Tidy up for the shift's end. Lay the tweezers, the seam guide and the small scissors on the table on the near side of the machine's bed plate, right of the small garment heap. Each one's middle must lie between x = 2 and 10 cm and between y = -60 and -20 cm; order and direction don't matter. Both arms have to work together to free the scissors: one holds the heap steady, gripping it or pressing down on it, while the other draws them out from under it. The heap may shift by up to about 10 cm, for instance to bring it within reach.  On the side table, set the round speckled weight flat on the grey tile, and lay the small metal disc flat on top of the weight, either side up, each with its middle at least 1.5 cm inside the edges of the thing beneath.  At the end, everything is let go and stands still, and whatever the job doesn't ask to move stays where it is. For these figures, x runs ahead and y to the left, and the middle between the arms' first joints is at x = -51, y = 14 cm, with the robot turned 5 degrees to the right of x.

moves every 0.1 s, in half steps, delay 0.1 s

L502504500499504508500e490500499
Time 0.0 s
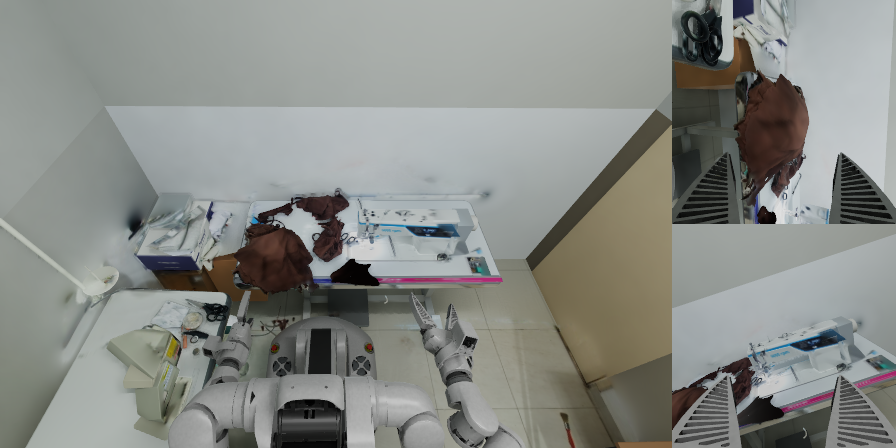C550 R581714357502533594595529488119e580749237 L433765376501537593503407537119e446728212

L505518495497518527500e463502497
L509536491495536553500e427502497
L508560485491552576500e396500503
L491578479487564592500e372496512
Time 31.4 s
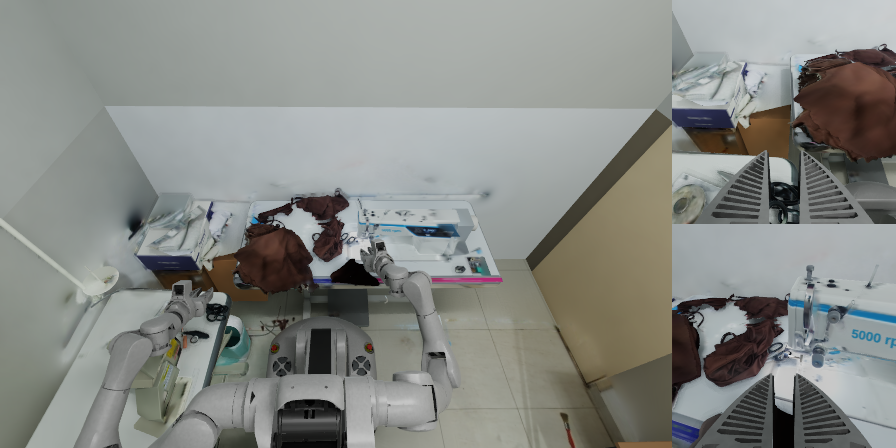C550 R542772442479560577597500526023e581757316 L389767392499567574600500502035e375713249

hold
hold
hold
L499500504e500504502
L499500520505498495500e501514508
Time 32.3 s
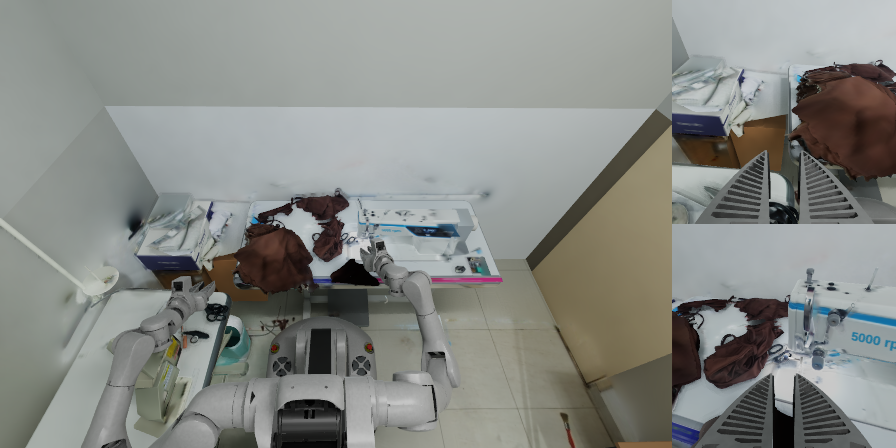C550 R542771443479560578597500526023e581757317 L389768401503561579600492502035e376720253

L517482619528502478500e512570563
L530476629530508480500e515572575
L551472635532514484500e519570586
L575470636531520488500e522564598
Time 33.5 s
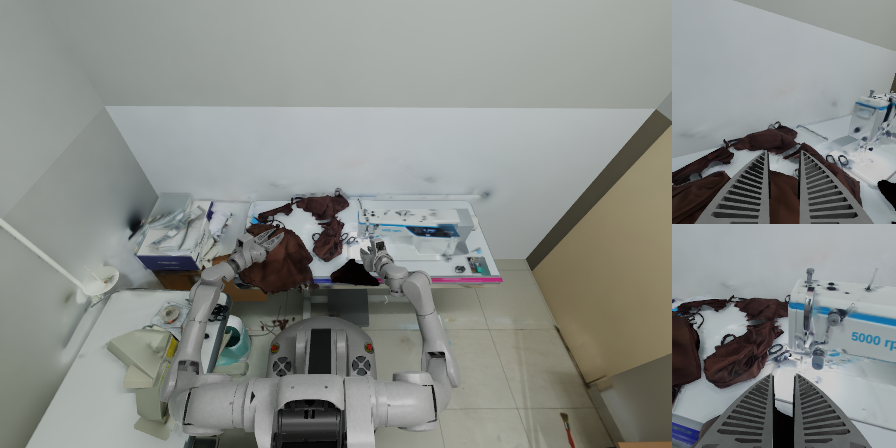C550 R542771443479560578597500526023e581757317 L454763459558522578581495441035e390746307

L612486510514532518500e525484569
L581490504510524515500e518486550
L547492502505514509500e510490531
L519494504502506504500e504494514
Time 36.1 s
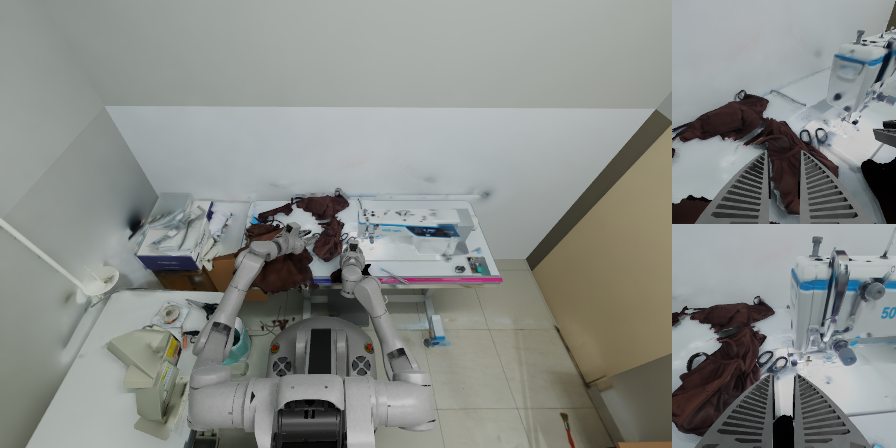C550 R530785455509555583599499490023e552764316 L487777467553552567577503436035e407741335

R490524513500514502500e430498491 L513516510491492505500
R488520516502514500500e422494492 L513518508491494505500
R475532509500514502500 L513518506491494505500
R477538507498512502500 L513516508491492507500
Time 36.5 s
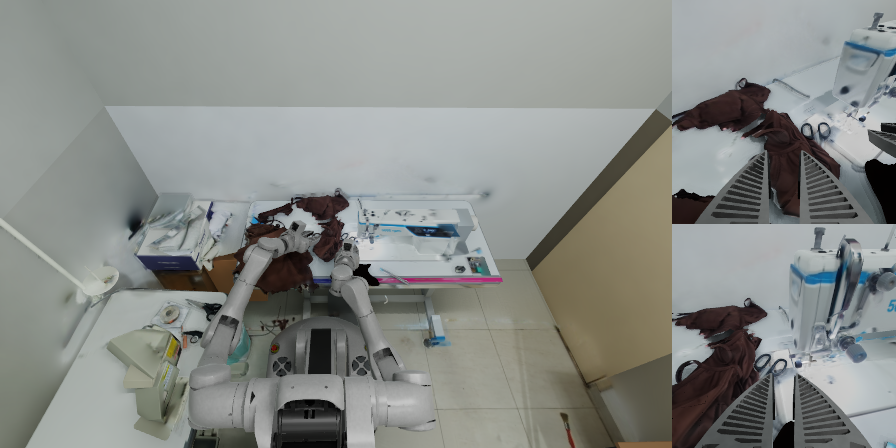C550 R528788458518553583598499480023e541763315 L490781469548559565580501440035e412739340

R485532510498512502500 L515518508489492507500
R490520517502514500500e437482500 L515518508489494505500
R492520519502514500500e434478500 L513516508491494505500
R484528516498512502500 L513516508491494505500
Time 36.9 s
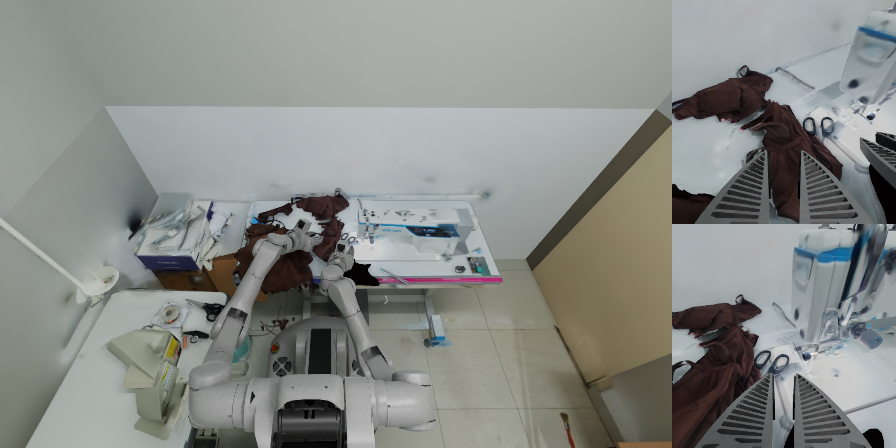C550 R526793461525553581596498471023e532760315 L492785470542565563583501444035e419736345

R494526519498510500500 L515518506491494505500
R507516525502512498500 L513518508491494505500
R513514525502510498500e470476520 L511520507493496505500
R511514525500508498500e470474522 L511520507495496505500
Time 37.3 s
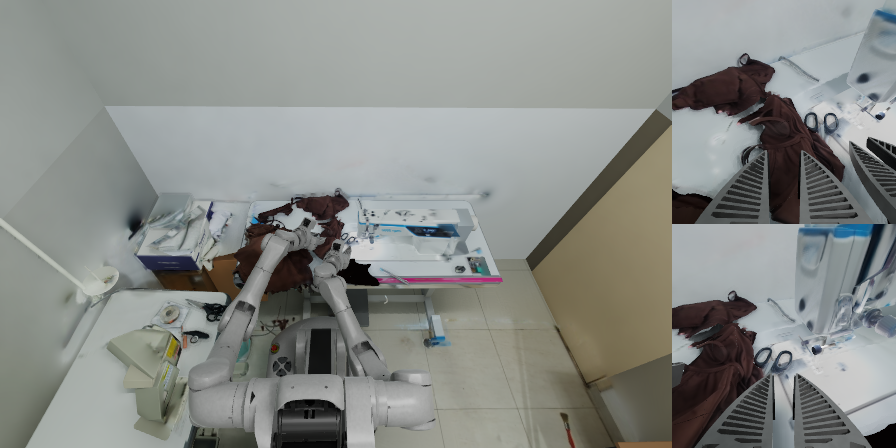C550 R525797465531553579593497465023e525756318 L495788472538570561585500447035e424733350

R507516523498506498500 L509522507494496503500
R511514523498506498500 L509520505494496503500e512480515
R514506516 L505510505e503484510
R514504514500504498500 L505506505
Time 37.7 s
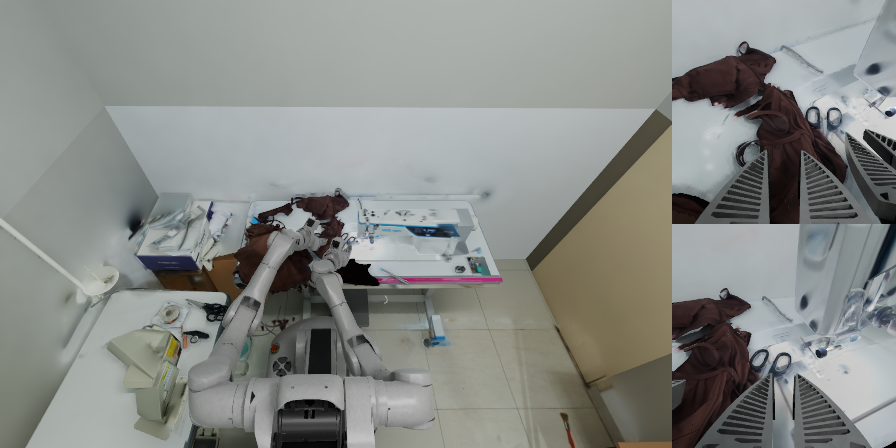C550 R526800469535553577592496461023e522752323 L496793473534573559586500449035e428730352

R518508516500504496500 L503512506
R518508516 L504514503498500500500
R516506514500504498500 L506512503
R516506514 L506510503
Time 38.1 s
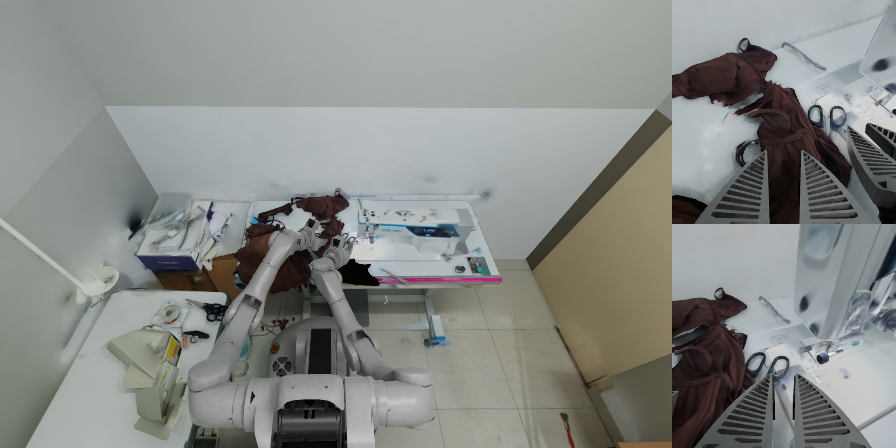C550 R528801471537553576591494460023e521749326 L496795474534574559586500450035e429729353

R514506514500504498500 L506512501
R514506512 L504510501498498500500
R511506511500504498500 L504510501
R513506510 L502508504
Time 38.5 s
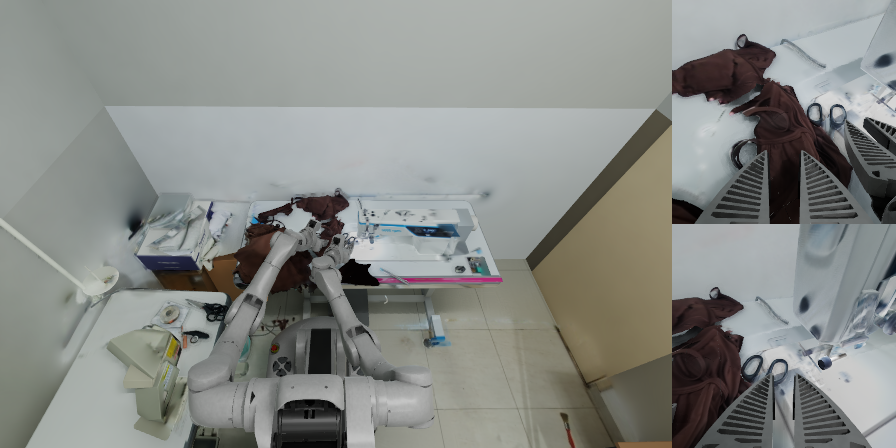C550 R529802473539553575591492458023e521747329 L498797474534574558587500450035e430728353

R511504509 L499506504
R513504508 L500506504
R511504507500502498500 L500506502
R513504506 L500506502
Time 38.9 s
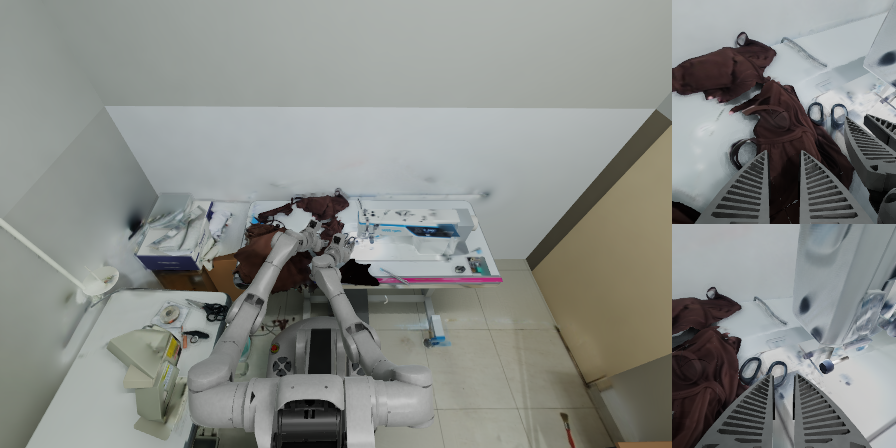C550 R530803475540552575590492457023e521746331 L498799475533574558587500450035e431728354

R511504507 L500506502e497490504
R511504505500504500500 L500506502e497490504
R509504505 L496502502
R509502505 L498504502
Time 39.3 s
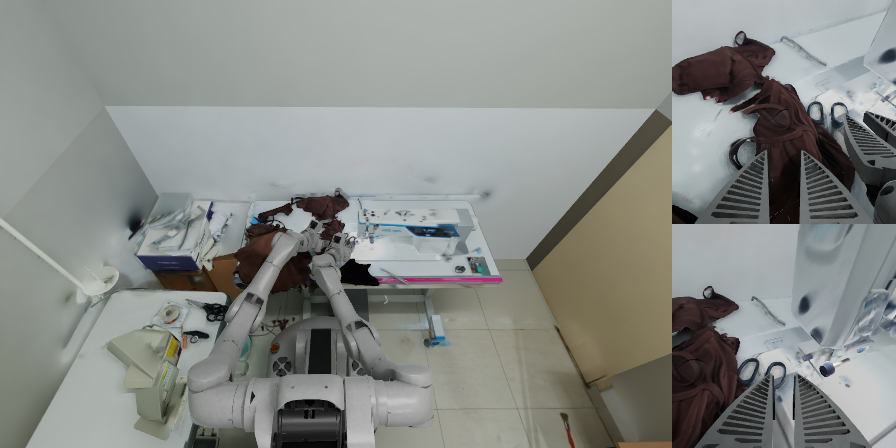C550 R531803476541552574590491457023e521744332 L498800475533574558587500450035e431727354

R511504505 L500504500
R511504505 L500506500
R509504505498502498500 L500506500
R509504505 L502508500
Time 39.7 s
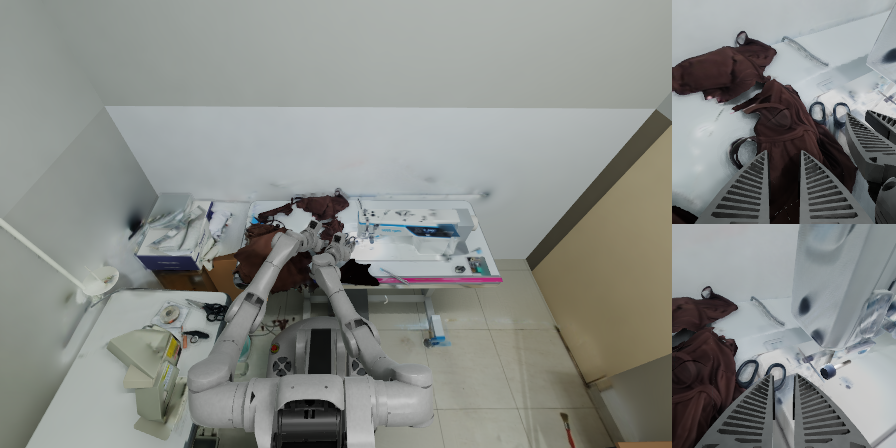C550 R532803477542552574589490456023e520743333 L498800475533574558587500450035e431727354

R509502505 L502508498
R511504505 L502508498
R511504505 L500508498
R509504505 L500510496
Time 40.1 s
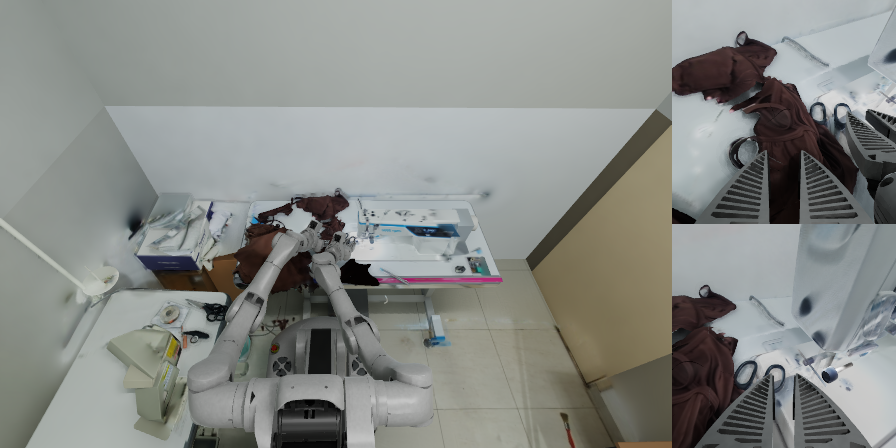C550 R532804477543553574589489456023e520741335 L498800476533574559587500451035e431726354

R508504503 L500508496
R508504501 L500508496
R506504501 L500508496
R506504501 L500506496
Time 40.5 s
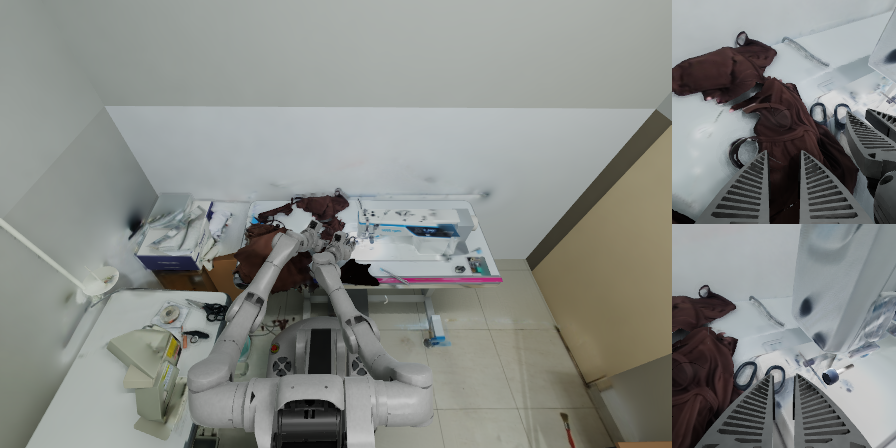C550 R532804478543553574589489456023e520741335 L498801476533574559587500451035e431726355

R506504501 L500506496
R504502501 L500506496
R504502500 L499508494
L499506494
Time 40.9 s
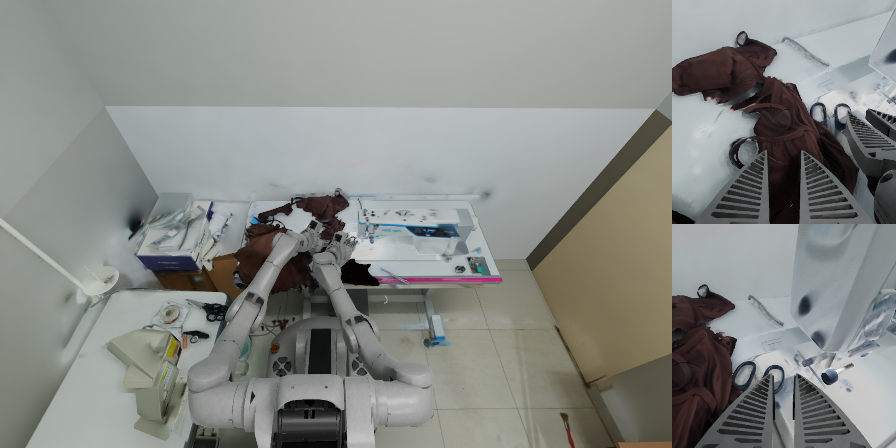C550 R533804478543553573589490456023e520741335 L498801476533574559587500451035e431726355

L500506496
L500506496
L500506496
L500506496
L500506496
L500504496
L500504496
R503506508 L500506496
R508508517 L500504496
R511508521 L500504496
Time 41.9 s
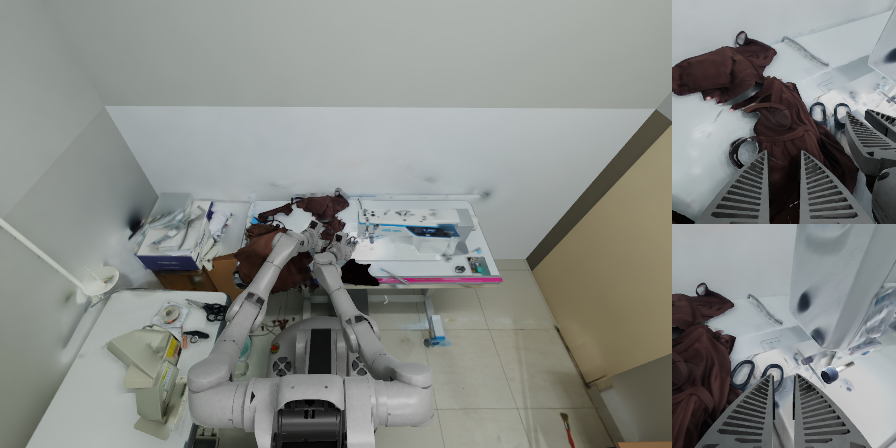C550 R534806479543553573589489456023e520740336 L498801476533574559587500450035e431726355

R510510519 L500504496
R507508511 L500504498
R502508504 L498504498
R500506500 L498504498
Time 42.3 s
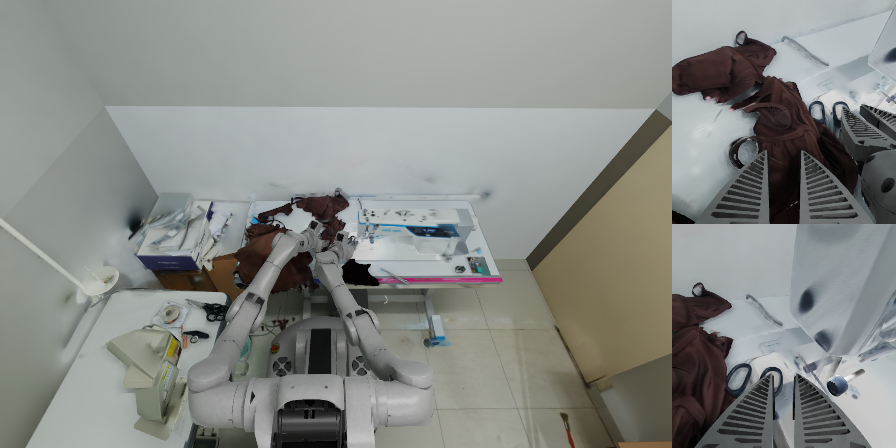C550 R535807481543552574589490455023e520736340 L498801476533574559587500450035e431726355

R500508498
R498506498498502500478
R498506498498502500478
R501506496498500500493e502498504
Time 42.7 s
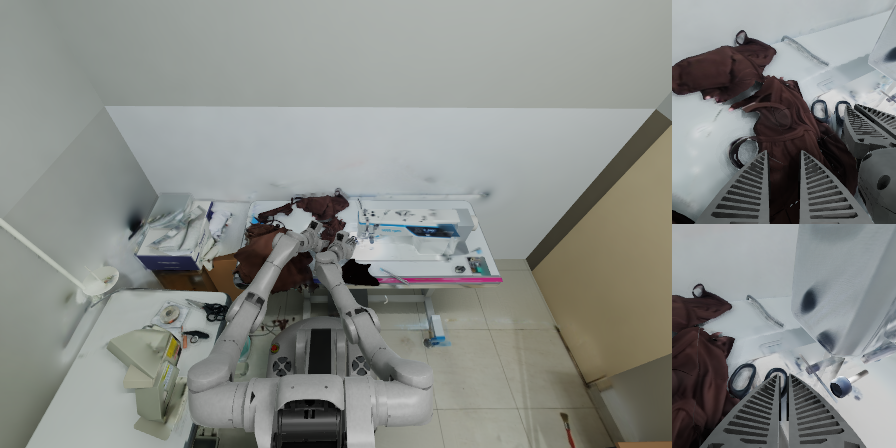C550 R535807482543552574589490455006e520735341 L498801476533574559587500450035e431726355

R501506496e504506500
R500506496
R498506496
R498502486
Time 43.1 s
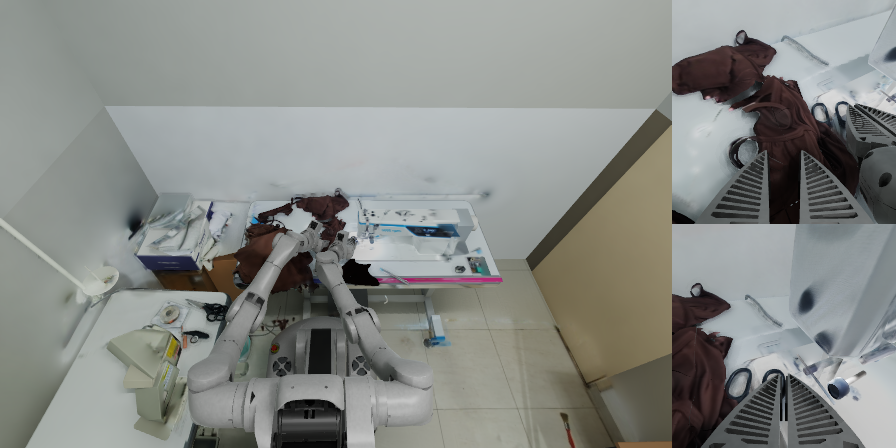C550 R536807482543552574589490455005e520736340 L498801476533574559587500450035e431726355

R497500474
R498502468
R500506468500496498497
R500504468500494498497e525554457
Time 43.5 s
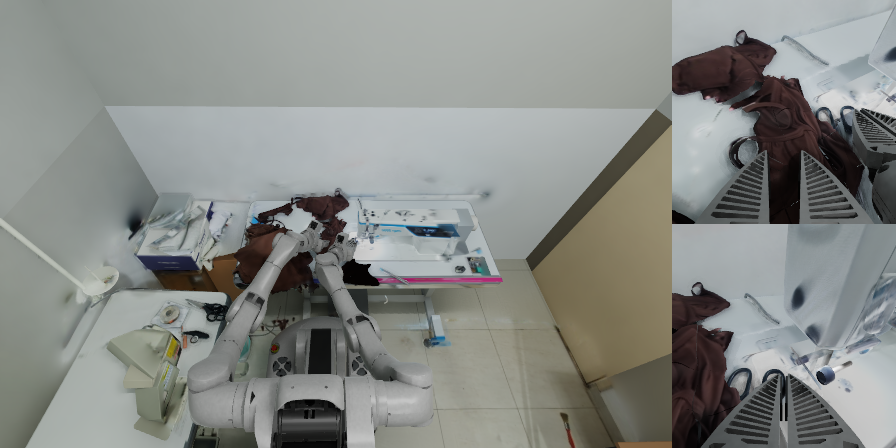C550 R535807478543552574589490455005e522742335 L498801476533574559587500450035e431726355

R502504468500494500497e525550457
R506502469500494500497
R504502467498492500497
R500502468500492498497
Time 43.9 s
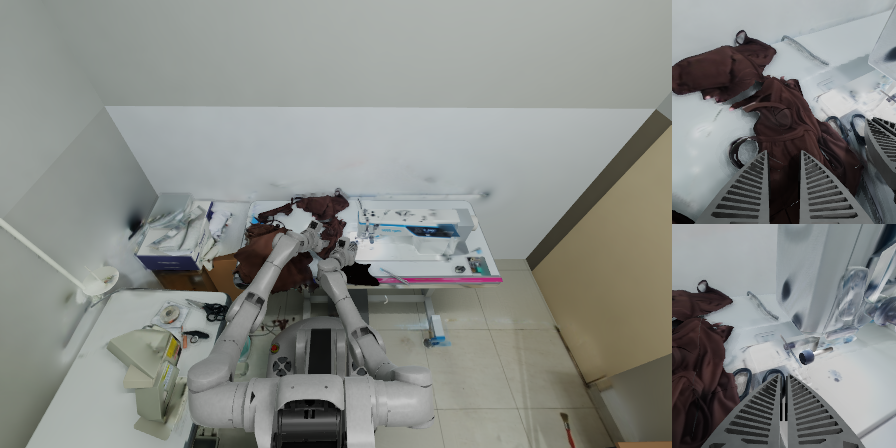C550 R536806473540552575591490459005e526751327 L498801476533574559587500450035e431726355

R498502468500492500497
R506482453500486504497
R515460440501480508497e534552419
R523452429501480508497e536548415
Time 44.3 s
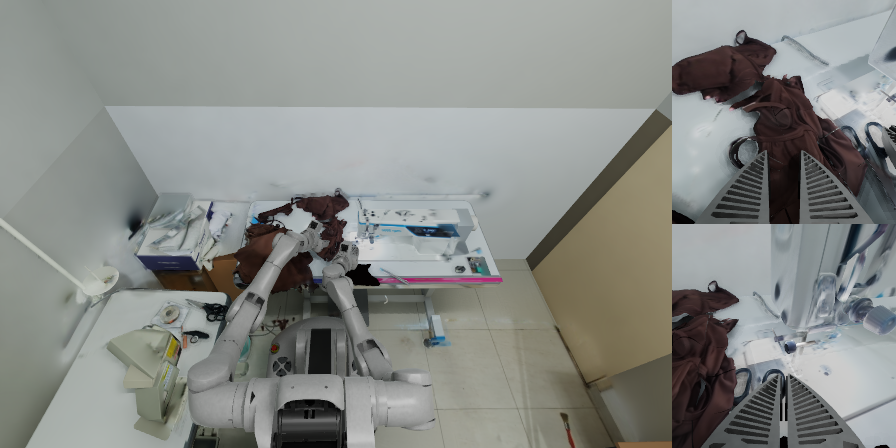C550 R536802466532552579594492467005e531758318 L498801476533574559587500450035e431726355

R529454424501480508497
R525452426501478510497
R529450428503480508497
R518470453502488504497
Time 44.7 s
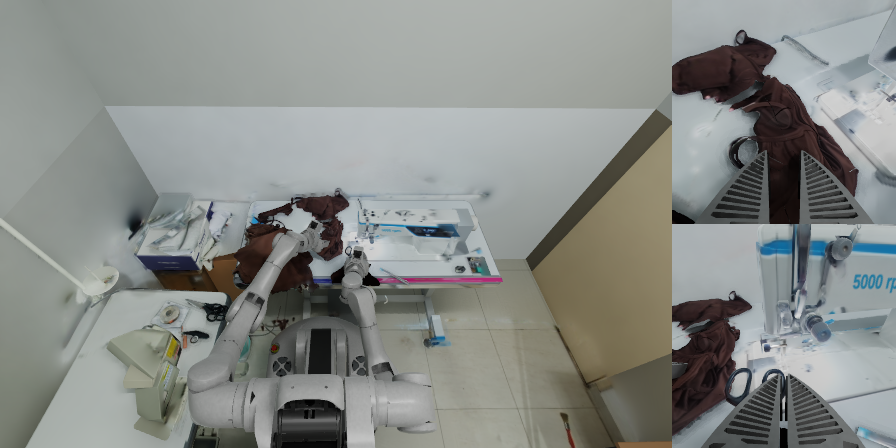C550 R540792453517553583598499481005e539766305 L498801476533574558587500450035e431726355

R507494479
R499504494
hold
hold
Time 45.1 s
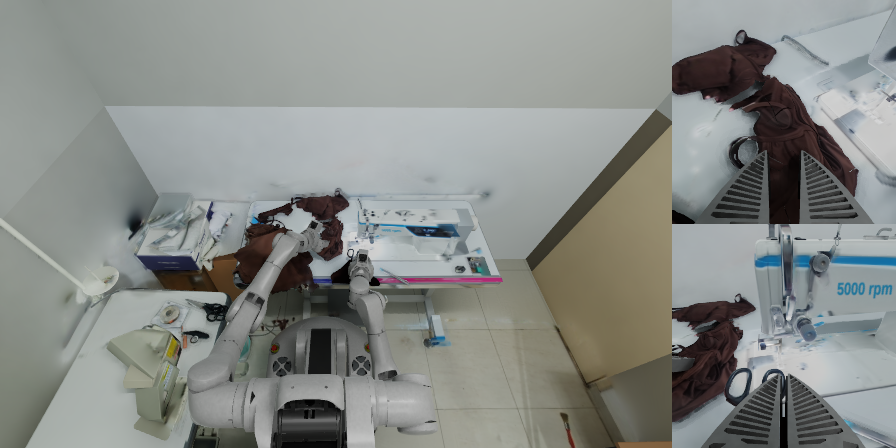C550 R542789449514552584599500484005e543767301 L498801476533574558587500450035e431726355

hold
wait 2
R540512501498506500497e510500503
R644542504496524499497e539504505
R771568494494544499497e573504507
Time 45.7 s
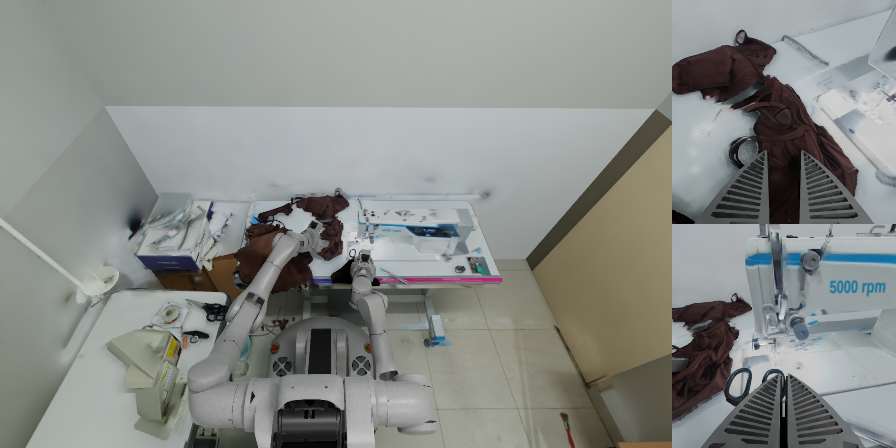C550 R549791449516553583598500481005e545768301 L498801476533574558587500450035e431726355

R700548491496532497497e553502503
R734534471498540496497e563500500
R808526447502554500497e583494502
R738512454501540496497e562496498
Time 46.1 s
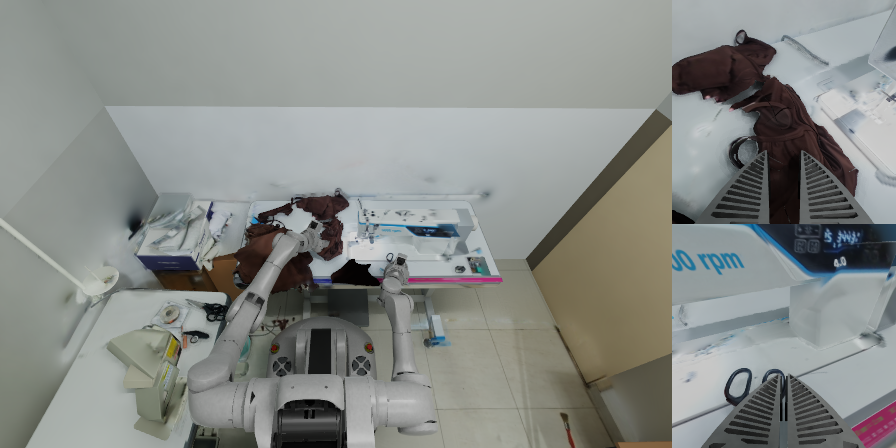C550 R598800445539555574588500453005e557768302 L498801476533574558587500450035e431726355

R678500454501530496497e550494498
R648496457504526500497e542494499
R601494469502518498497e526496499
R517504494
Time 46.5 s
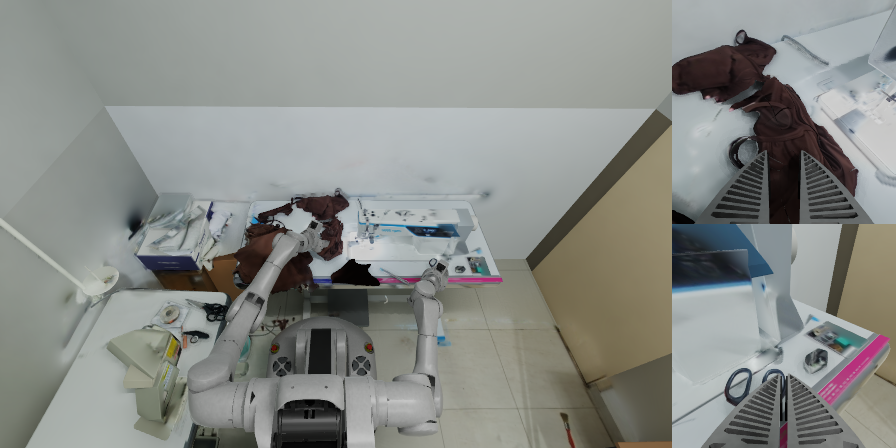C550 R635800436555553565576500435005e567767302 L498801476533574558587500450035e431726355

R504504500
R504502500
hold
hold
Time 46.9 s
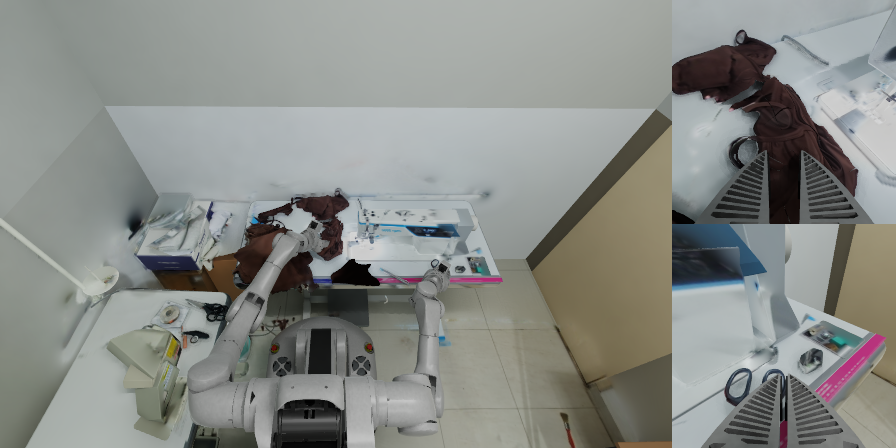C550 R636800436555553564576500435005e568766302 L498801476533574558587500450035e431726355

hold
R504508503 L500492496
R509516507 L499482494
R509520511 L497474494
R510518513 L498470498
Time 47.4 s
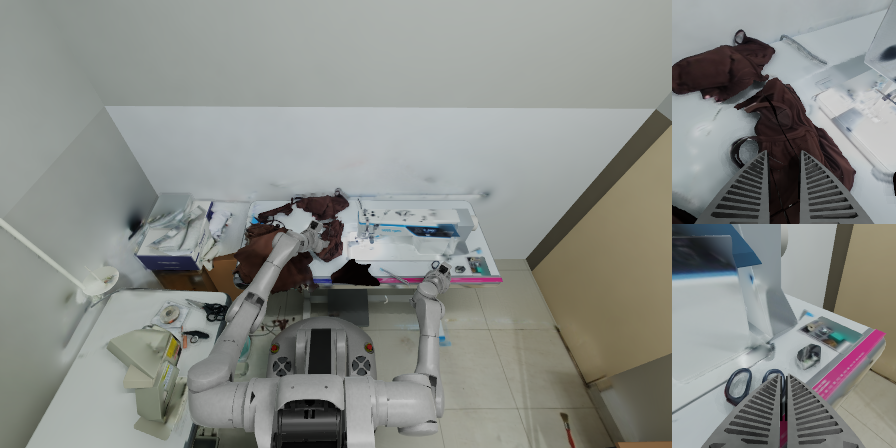C550 R638804435556554563575500434005e568766302 L498800475533575558587501450035e431726354

R503516512 L500470498
R501516510 L500468498
R497512510 L500478500
R497506508e488502503 L500488502
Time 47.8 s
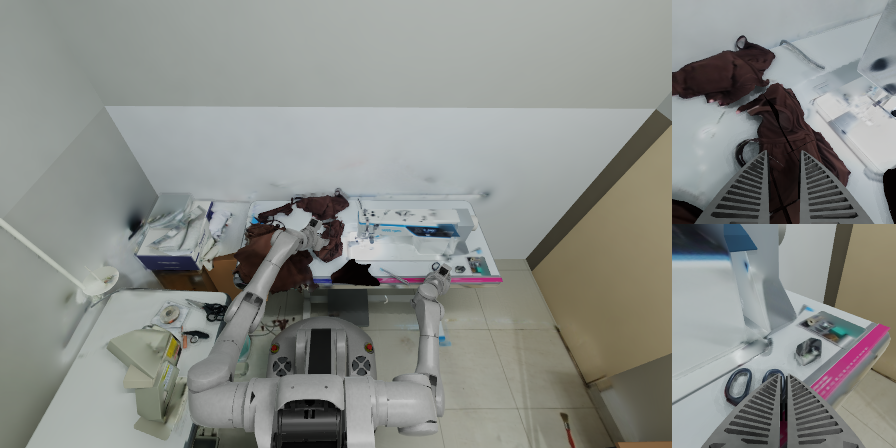C550 R639808436556553563575500434005e569766302 L498795474533575558587500450035e430727354

R497502506500498498515 L500492502
R495502505500498500515 L500492502
R496500502500500500512 L499494504
R496498502 L498496502
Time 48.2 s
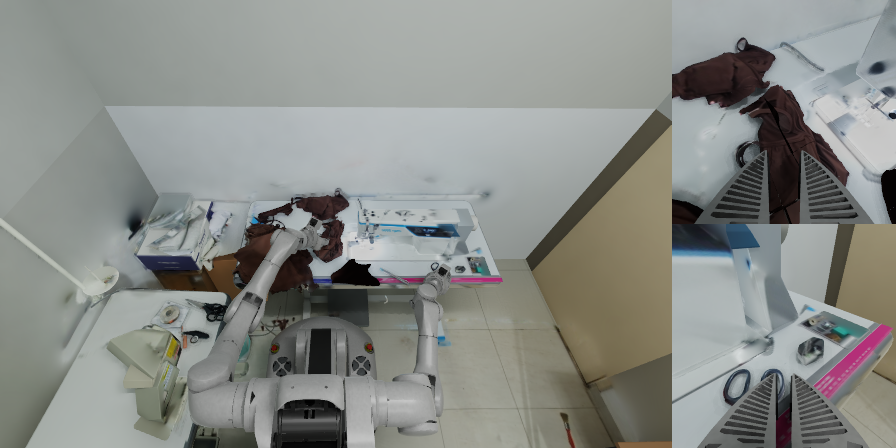C550 R639809437556553564575500434016e568766303 L498795474533575558587500450035e430727354

R497498504
R499498504 L502496502
R499498504
R498480502 L500480502
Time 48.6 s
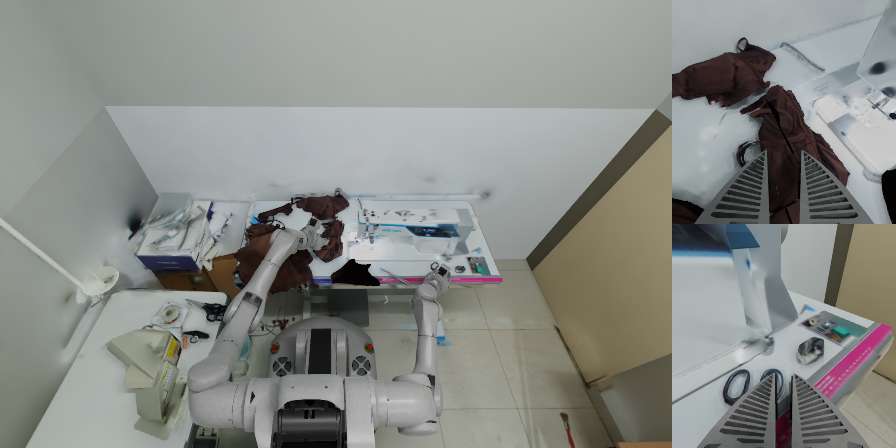C550 R639809437556553564575500434017e567766303 L498795474533574558587500450035e430726354

R498462502 L500462502
R486442488502500500528 L505446495500500500510
R474436473502500502528 L510440487500500500510
R467440462500498502540 L514438482500502500516e495484507
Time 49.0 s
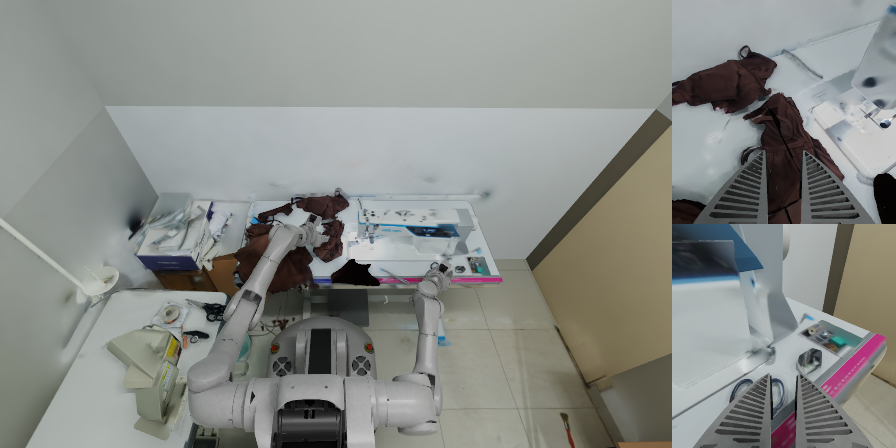C550 R637800436556552564575500434035e567766303 L498787473533574558587500451041e429725355

R464448456498498500529 L516440482500502500512e495482509
R478472472500500500516e469506492 L501462494502500502507
R490496487e474504499 L500486498
R495506495
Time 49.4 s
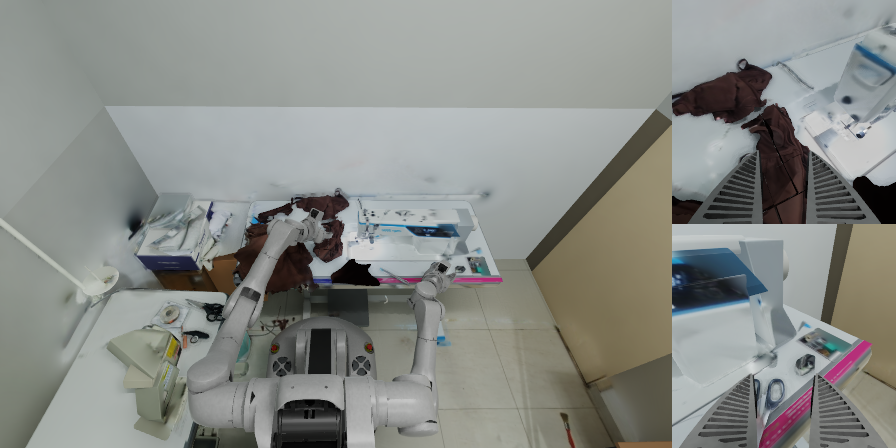C550 R633791430556552564576500434069e564768301 L500777471534574558587500450054e429723356

L500504498
L500504498
L500504498
L498504498
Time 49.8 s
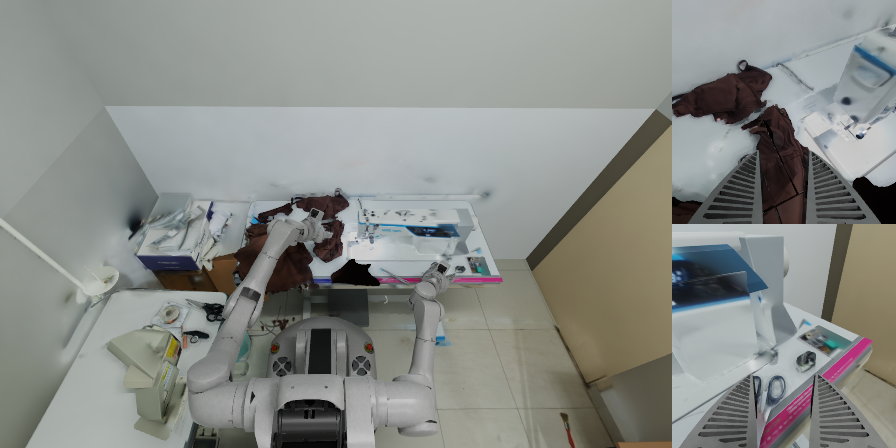C550 R632792430556553564576500434069e562768301 L500777471534574558587500450054e429723356

hold
hold
hold
hold
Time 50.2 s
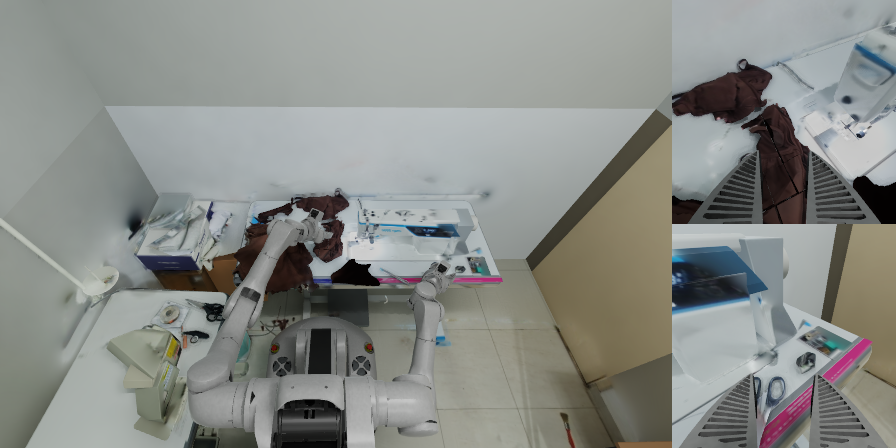C550 R632791430556553564575500434069e562768301 L500778471533574558587500450054e429723356

hold
hold
hold
hold
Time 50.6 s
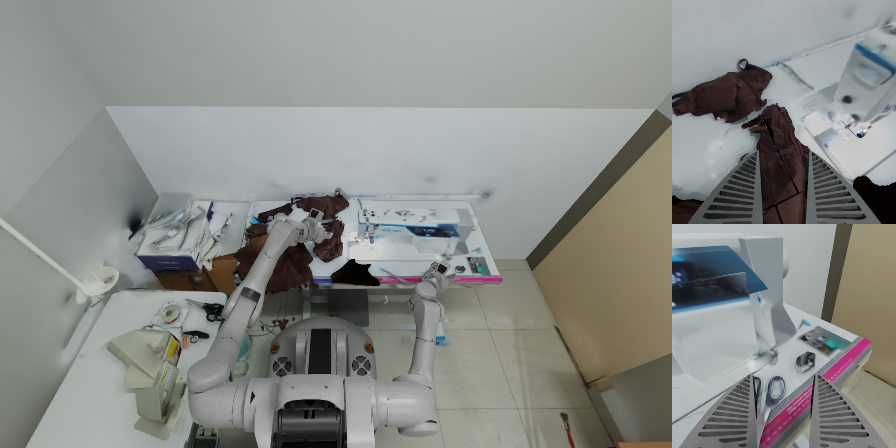C550 R632792430556553564575500434069e562768301 L500778471533574558587500450054e429723356

hold
hold
hold
hold
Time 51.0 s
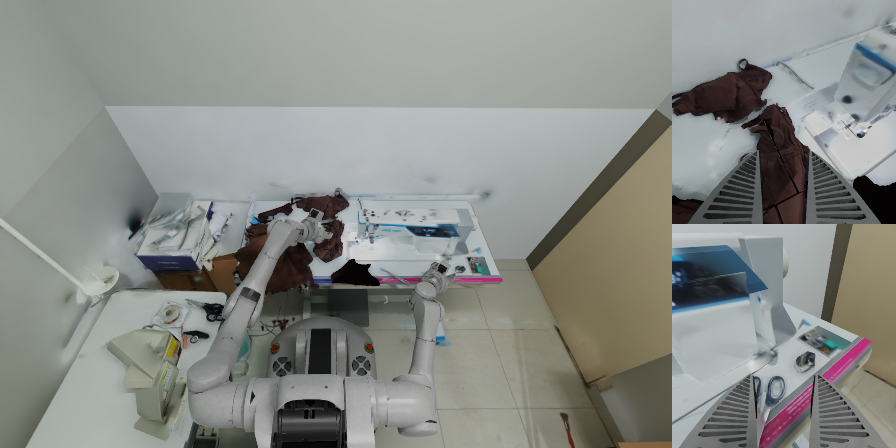C550 R632792430556553564575500434069e562768301 L500778471533574558587500450054e429723356

done
